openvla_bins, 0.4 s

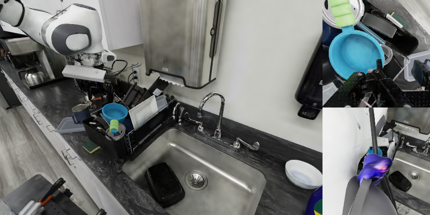R -281 -40 694, -14 77 62, -99 -15 -4, 51. Camera 605, -4 -86 -51

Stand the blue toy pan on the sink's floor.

178 162 96 128 97 121 152
